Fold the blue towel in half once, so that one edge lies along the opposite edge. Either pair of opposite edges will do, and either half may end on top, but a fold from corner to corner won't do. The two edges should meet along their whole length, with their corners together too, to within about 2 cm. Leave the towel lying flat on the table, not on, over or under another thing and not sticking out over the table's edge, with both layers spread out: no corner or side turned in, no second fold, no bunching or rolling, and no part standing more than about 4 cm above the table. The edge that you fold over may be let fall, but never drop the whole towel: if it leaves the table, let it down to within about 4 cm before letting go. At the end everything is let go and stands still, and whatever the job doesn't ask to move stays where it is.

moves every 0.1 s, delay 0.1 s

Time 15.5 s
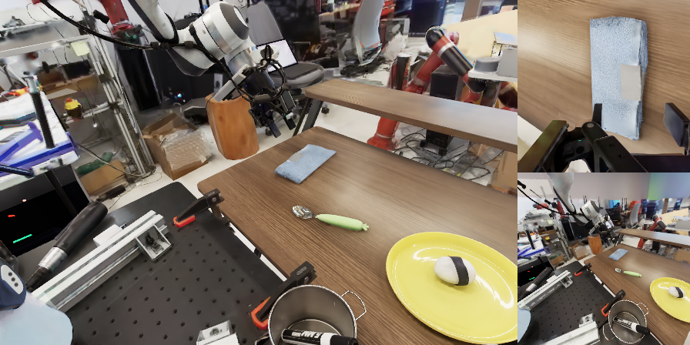C533 R505584426537586464437551558060e438463359

R485487487505499505500
R485502490503498503500
R487507493502498502500
R490505495502499501500
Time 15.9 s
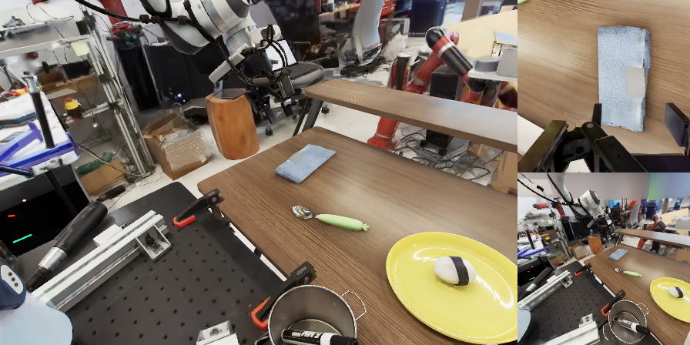C533 R503576425532589468435546560060e439454353

R493501495
R496498496
R498496497
R500497498
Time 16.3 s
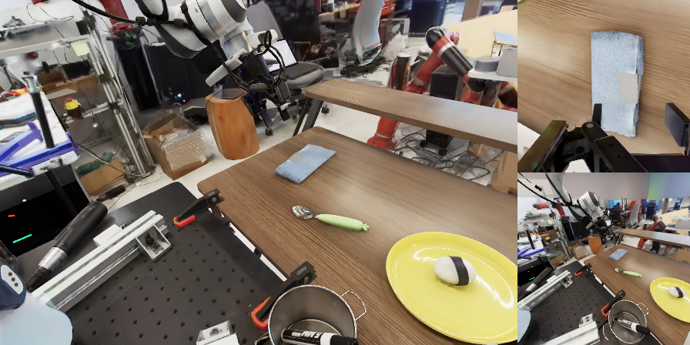C533 R501578424532590470433544560060e439453352

hold
hold
R501502501
R501502501
